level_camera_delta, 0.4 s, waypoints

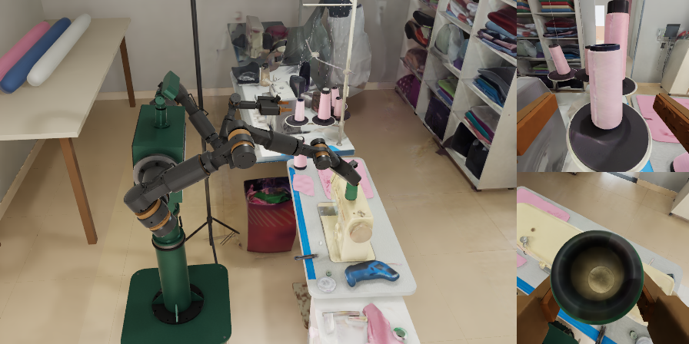R 349 1003 1412, 55 76 34, 54 -1 -84, 39. L 149 1063 2150, 98 10 14, 14 0 -99, 72. Camera 1310, 0 56 83, 100 0 0

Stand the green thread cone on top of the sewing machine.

R500504499500500500487 L500500500500500500500
